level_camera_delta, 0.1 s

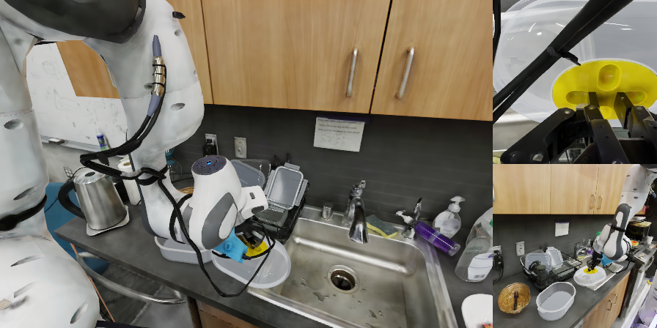R -20 538 511, 19 94 28, -84 1 54, 24. Camera 820, -2 47 88, 100 5 0

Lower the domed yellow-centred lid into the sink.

R543492495503507499476
